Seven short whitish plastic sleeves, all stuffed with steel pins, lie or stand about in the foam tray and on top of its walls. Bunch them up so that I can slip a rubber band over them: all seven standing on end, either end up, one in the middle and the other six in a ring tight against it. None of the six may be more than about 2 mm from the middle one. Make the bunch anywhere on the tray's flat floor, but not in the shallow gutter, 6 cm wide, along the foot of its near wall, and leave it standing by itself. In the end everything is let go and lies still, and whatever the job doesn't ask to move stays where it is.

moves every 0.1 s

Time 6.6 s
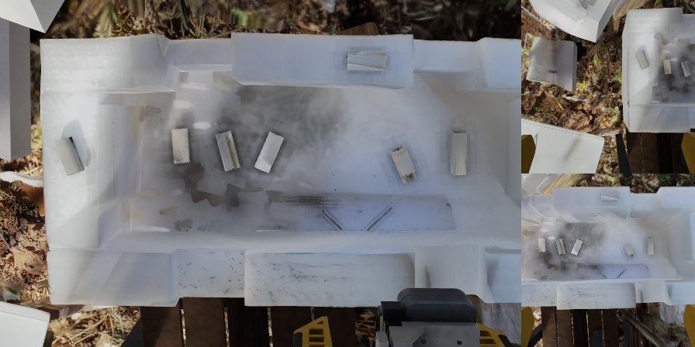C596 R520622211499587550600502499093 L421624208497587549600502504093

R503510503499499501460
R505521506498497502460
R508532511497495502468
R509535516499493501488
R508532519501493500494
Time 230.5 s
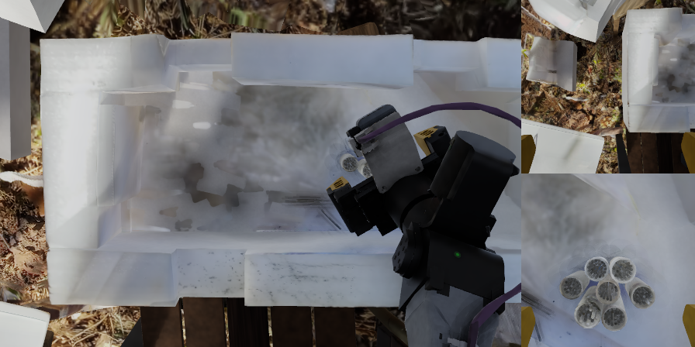C596 R529701234477591533587504550092 L421624208497587549600502504093

hold
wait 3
R501503502
R499506503
R499506502
R498506503
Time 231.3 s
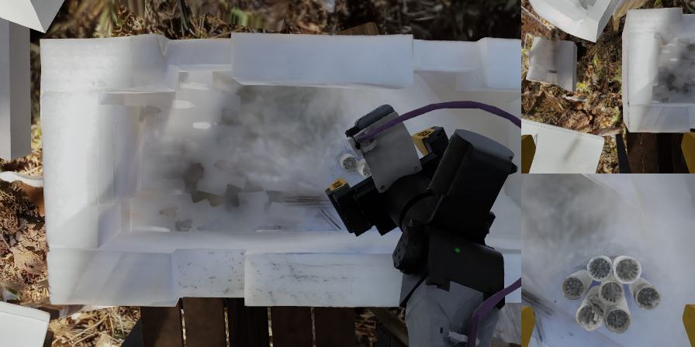C596 R528702234476592532586505550092 L421624208497587549600502504093

R498506505
R499506505
R499507506502501498500
R499507507503501498500
R499506507503501498500
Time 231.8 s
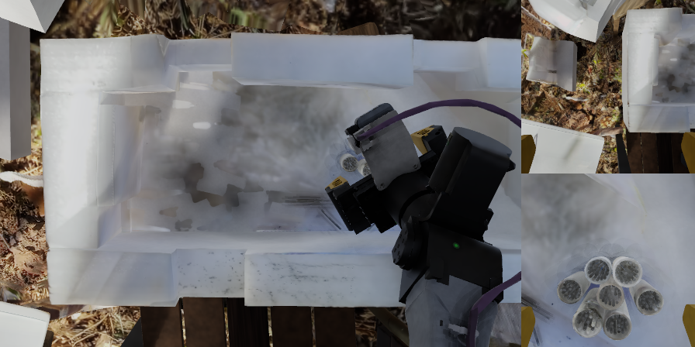C596 R528704235476592532586505550092 L421624208497587549600502504093

R498508505502501498500
R497509503
R497510502
R497510501
R498511500
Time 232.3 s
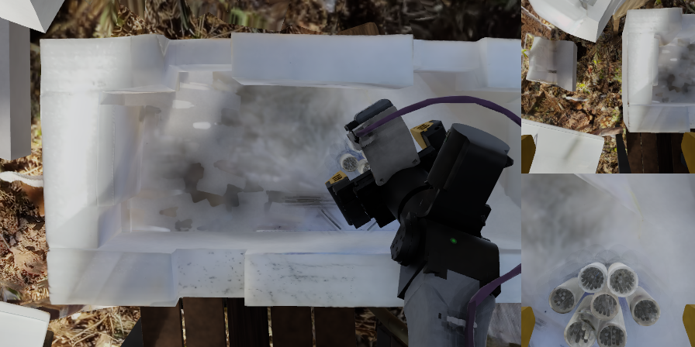C596 R529705236476591533586504550092 L421624208497587549600502504093

R497512499
R497514498
R497515498
R497512498
R497512498
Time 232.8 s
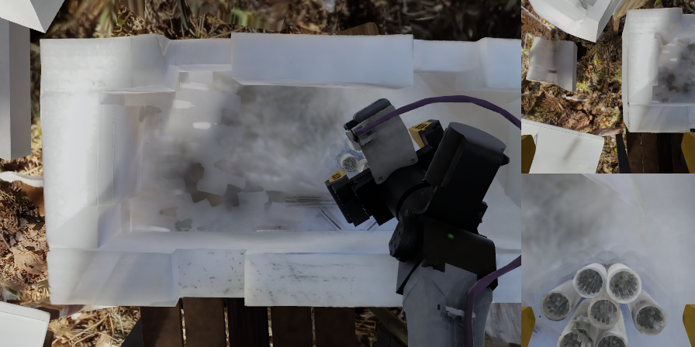C596 R529708236476591533586504550092 L421624208497587549600502504093

R497513498
R497513498
R497514498
R497514499
R497512499
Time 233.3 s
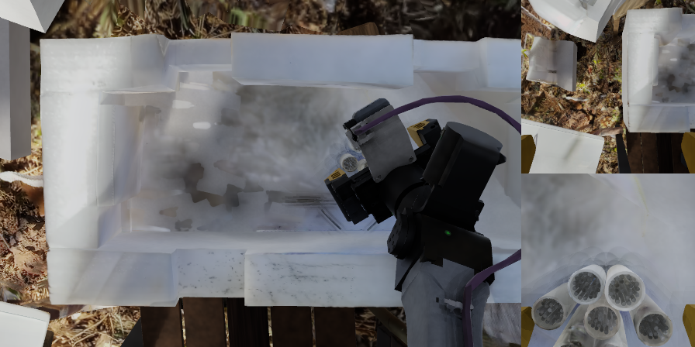C596 R529711236476591533586504550092 L421624208497587549600502504093

R497513498
R497514498
R497513498
R497514498
R497514497
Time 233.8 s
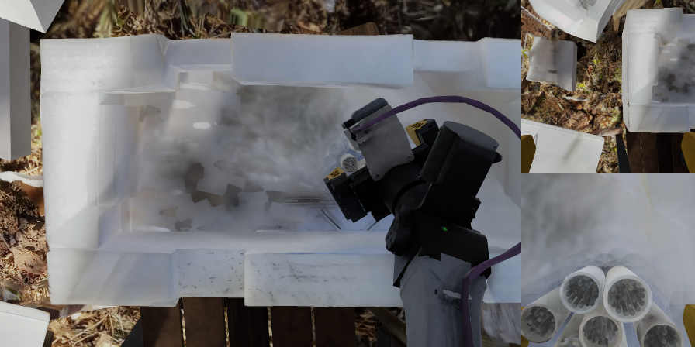C596 R529714236476591533586504550092 L421624208497587549600502504093

R497512498
R497510497
R497507498
R497506498
R497506497
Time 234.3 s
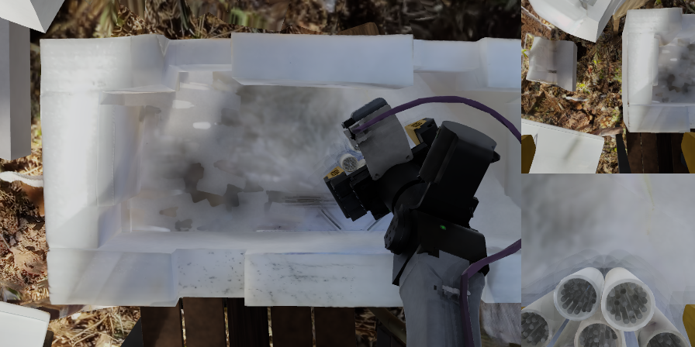C596 R529715236476591533586504550092 L421624208497587549600502504093

R497506497
R497505497
R499503499
R501502501
R502501500
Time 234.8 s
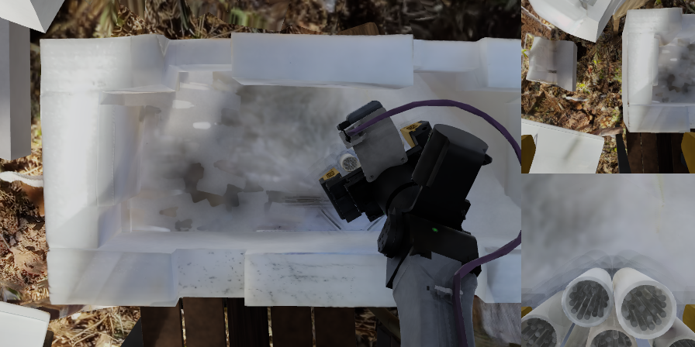C596 R528716236477591534587503550092 L421624208497587549600502504093

hold
hold
hold
hold
R500500499500500501466
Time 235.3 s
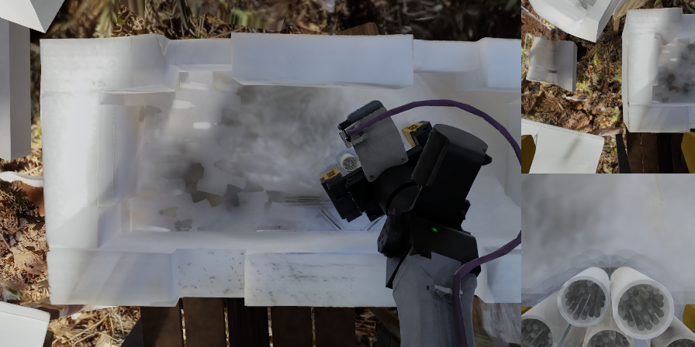C596 R528716236478592534587503549092 L421624208497587549600502504093

R500500500500500501466
R500500500500500500482
hold
hold
hold
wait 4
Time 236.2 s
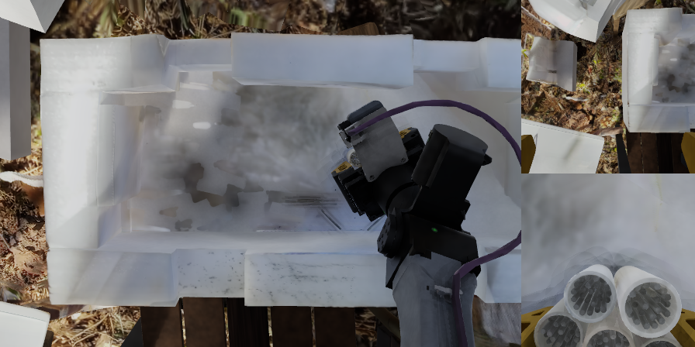C596 R528716236478592534587503549060 L421624208497587549600502504093

R500500500500500500533
R500500500500500501533
R500500500500500501518
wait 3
R499491500
R499482500
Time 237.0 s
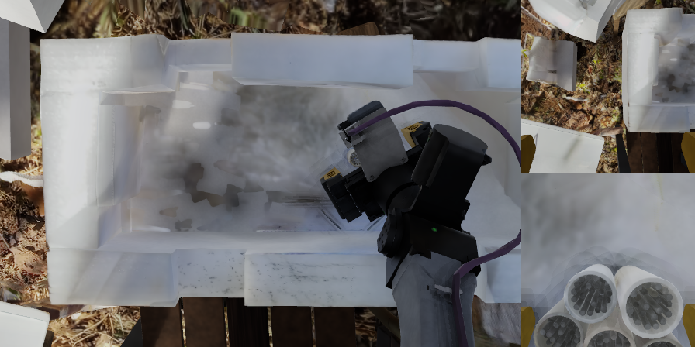C596 R528717235478592533587503549092 L421624208497587549600502504093

R499469500
R499455501
R501441505503499499500
R502433508505499499500
R502437506504499499500
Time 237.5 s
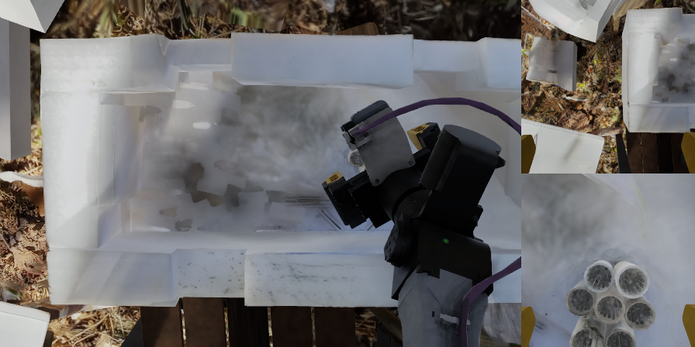C596 R528704236478592533587503549092 L421624208497587549600502504093

R500444501
R498460498
R497472497
R498480497
R499481500
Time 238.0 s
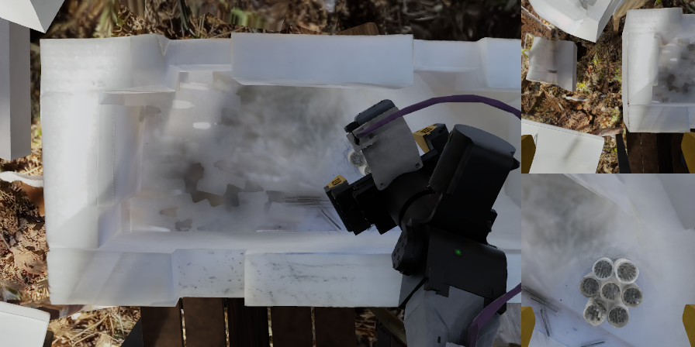C596 R528697235477592532587505549092 L421624208497587549600502504093

R500481502503499500500
R500480504504499499500
R500481505504499499500
R501486505504499499500
R501493503
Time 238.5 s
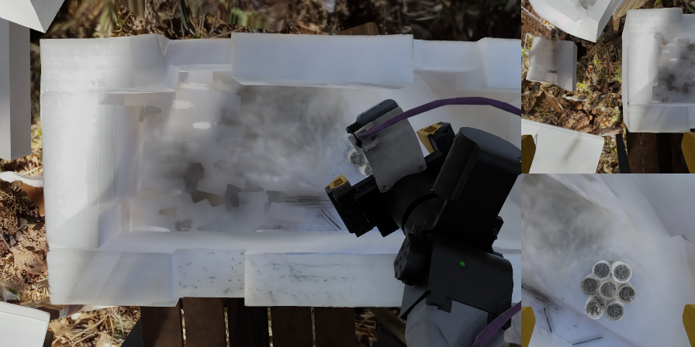C596 R528692236478591534587503550092 L421624208497587549600502504093

hold
R499503499
R500502500
R500502500
R500502499
R500502499
R500502499
R500502499
R500502499
R500502499
R500502499
R500502499
R500502499
R500502499
R500502499
R500502499
R499501500499508500500
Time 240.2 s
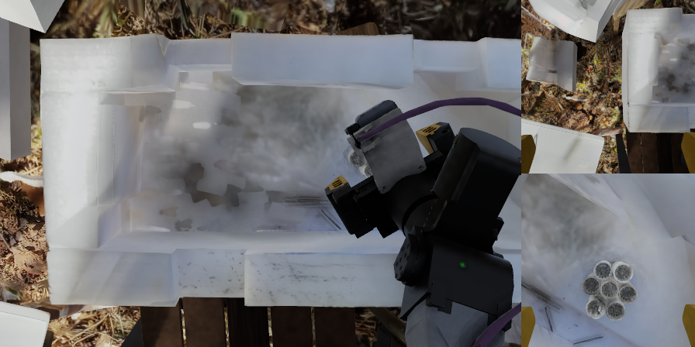C596 R528692236477591534587503550092 L421624208497587549600502504093

R498500500500516501500
R498499500500523501500
R499496502502528499500
R501490507504530497500
R503487509505531496500
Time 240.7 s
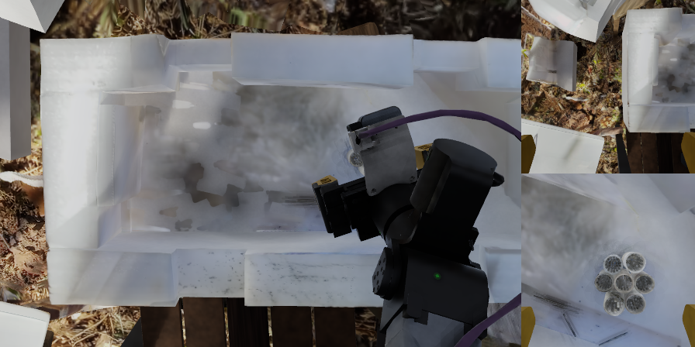C596 R525694233482592534595507531092 L421624208497587549600502504093

R505488510505532496500
R506490509505532496500
R506491507505533496500
R506490506505533496500
R507489507505533496500
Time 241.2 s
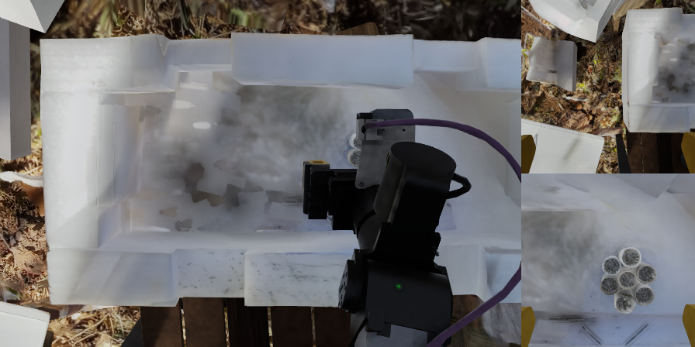C596 R523693234494592538600507499092 L421624208497587549600502504093

R507488507505534496500
R507489506505534496500
R507488506505534495500
R507488505505534495500
R507488505505534495500
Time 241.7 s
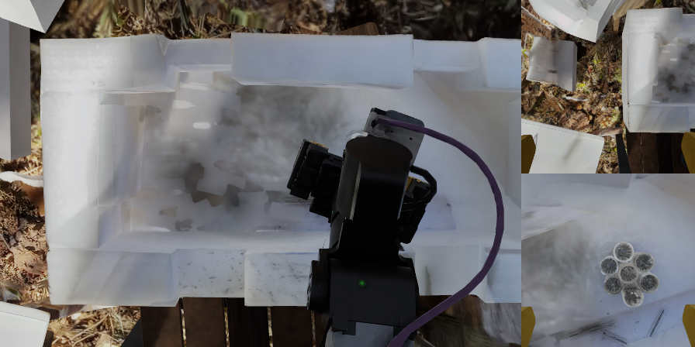C596 R522693235510592537592505462092 L421624208497587549600502504093

R508487504504534495500
R508487505504534495500
R507490503503534494500
R507495500501534495500
R506500498500533495500
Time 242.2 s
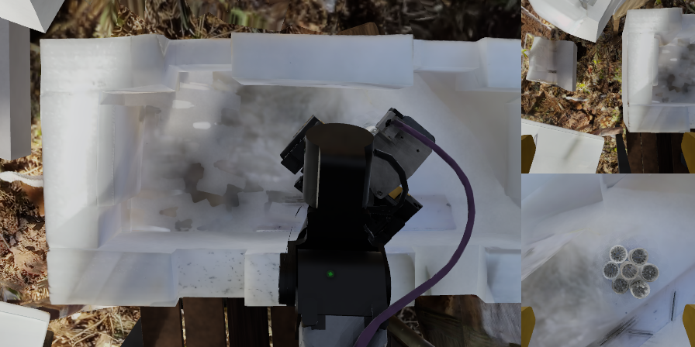C596 R521689237522591535576507436092 L421624208497587549600502504093

R507501496499533495500
R506504495499533494500
R506507495499533493500
R506514494499531493500
R507518493499528492500
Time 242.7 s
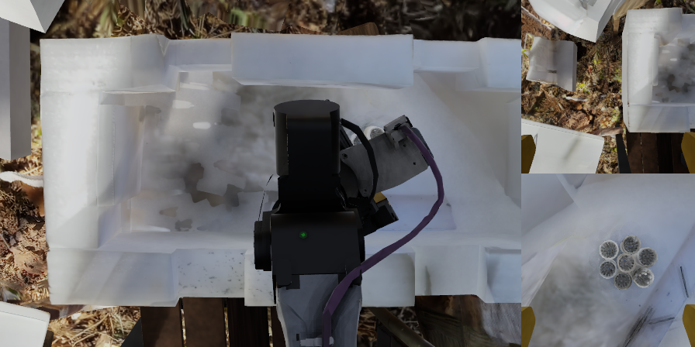C596 R521692237533591524547506412092 L421624208497587549600502504093

R507517493500524492500
R507511495500518492500
R507507498501514492500
R507505500501512492500
R507507500500510492500
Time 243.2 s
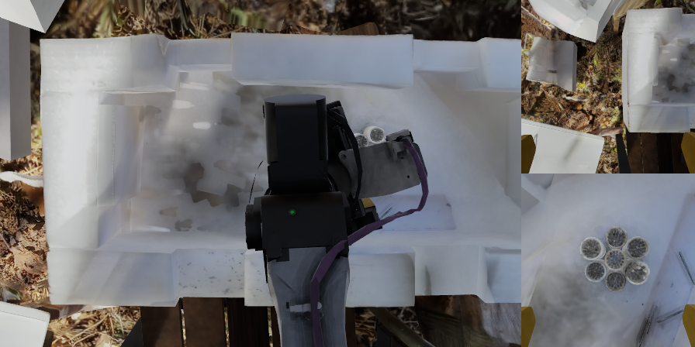C596 R521697236537591517531505405092 L421624208497587549600502504093

R506508499499509492500
R506508499499508492500
R506508499499508492500
R507505499500506492500
R507502499500505492500
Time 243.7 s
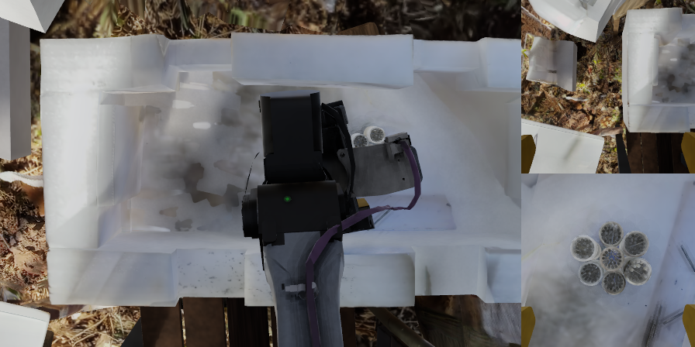C596 R521701236539591514525505403092 L421624208497587549600502504093

R507500500500503492500
R506500500499503492500
R506500500499502493500
R506500500499502493500
R506500499499502494500
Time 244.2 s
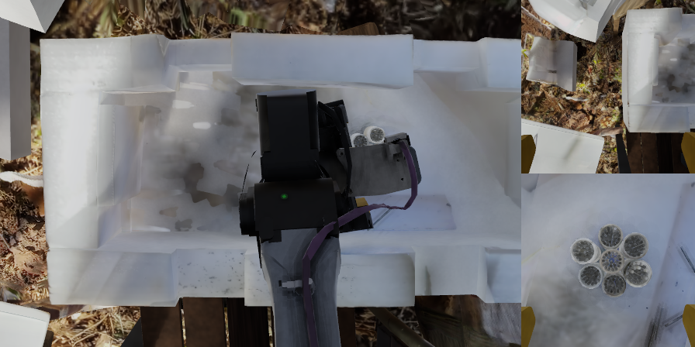C596 R522701236541590514523505403092 L421624208497587549600502504093

R506499499499502495500
R504498499499501496500
R502498498
R501499498
hold
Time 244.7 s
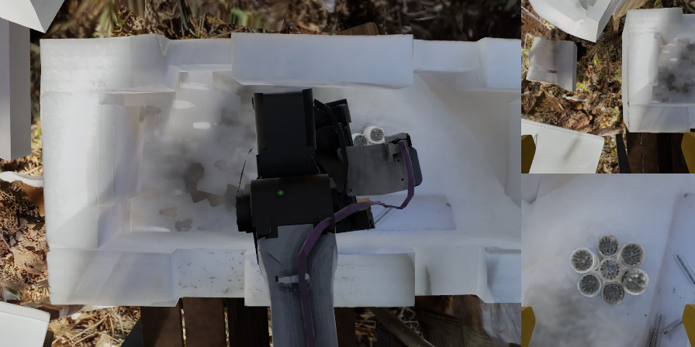C596 R523700236546588513522503403092 L421624208497587549600502504093

hold
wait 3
R502507500500502502500
R504514500500504503500
R506519500500504503500
R506520502501503503500
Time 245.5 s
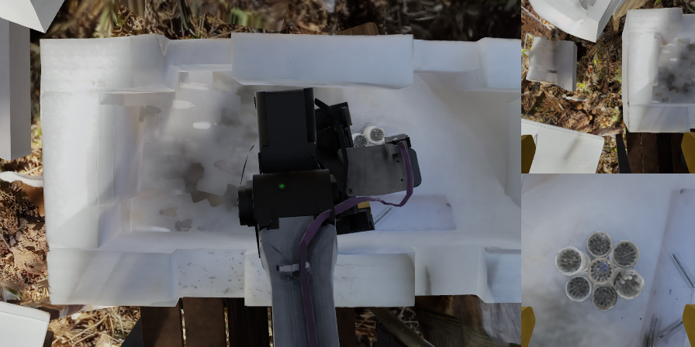C596 R523703235546588510521500402092 L421624208497587549600502504093

R507517505503502503500
R506516507504502503500
R505516506504501503500
R505517504503500503500
R505516503502500503500
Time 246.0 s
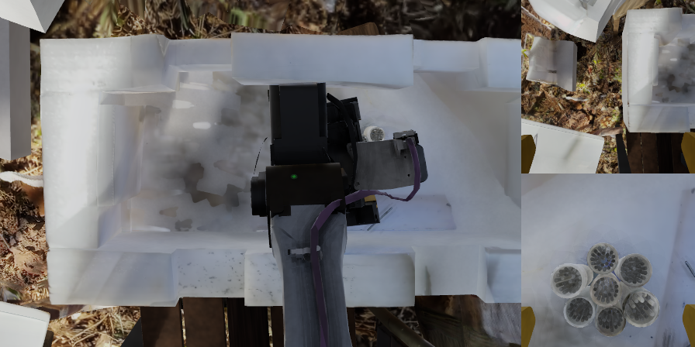C596 R526708236546588510518502402092 L421624208497587549600502504093

R504517501502499503500
R504518500501499503500
R504518500501499503500
R502514500501499503500
R502514499501498503500
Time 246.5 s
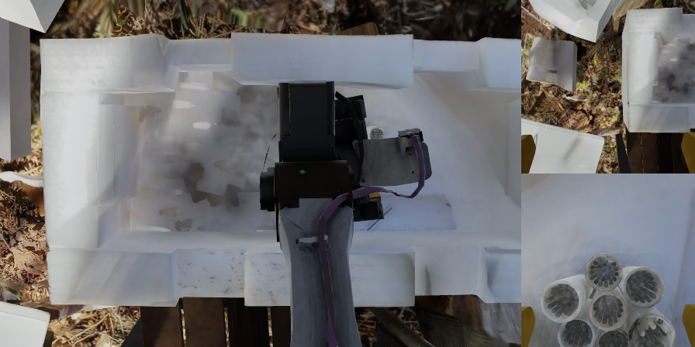C596 R528711237546588510518502402092 L421624208497587549600502504093

R502514499501498503500
R502514499500498503500
R503515499500499503500
R503515499500499503500
R502513500501499503500
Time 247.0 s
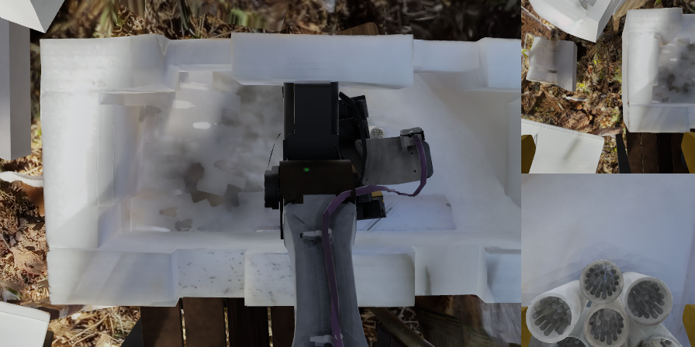C596 R529714237546588510518502402092 L421624208497587549600502504093

R501510500501499503500
R500508500501498503500
R500507500501498503500
R500507499501499503500
R500507499501499503500
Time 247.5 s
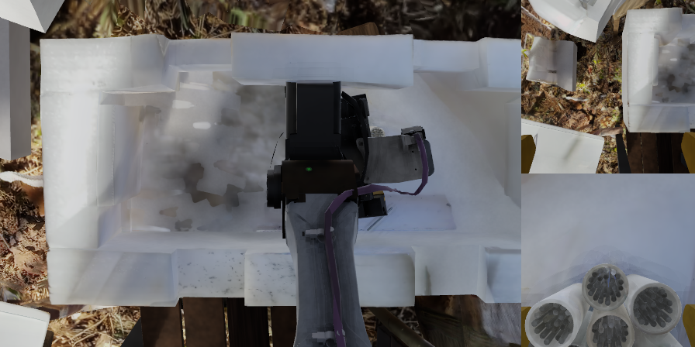C596 R529715237546588511518503402092 L421624208497587549600502504093

R500506498501499503500
R499505499
R499502500
hold
hold
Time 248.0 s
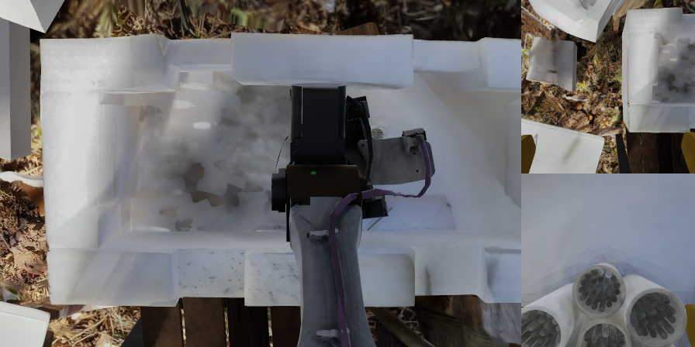C596 R529717237543589512519504402092 L421624208497587549600502504093

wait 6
R500499500
hold
hold
R500499500499500500466
R500499501500500500466
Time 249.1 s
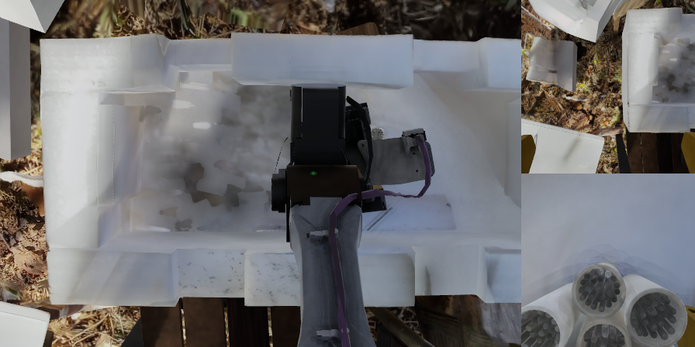C596 R529717237543589512519504402077 L421624208497587549600502504093

R500499501500500500482
hold
hold
hold
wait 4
R500499500500500500534
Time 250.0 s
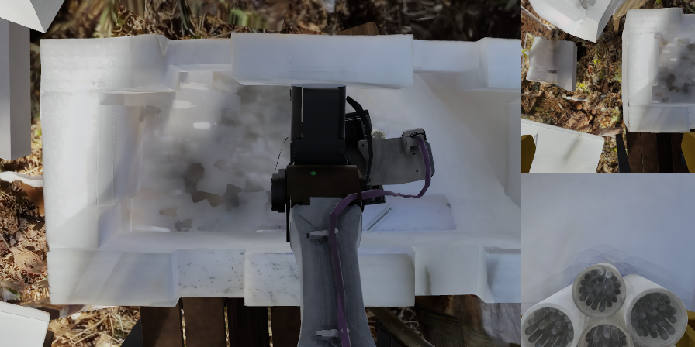C596 R529717237543589512519504402059 L421624208497587549600502504093

R500499500500500500534
R500499500500500500518
hold
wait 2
R500490501
R500482501
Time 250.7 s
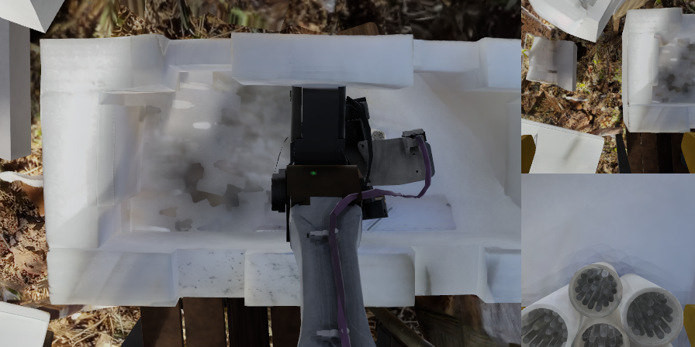C596 R529717236543590511519502402092 L421624208497587549600502504093

R498472502
R495463503
R491457504
R488456502
R485459499
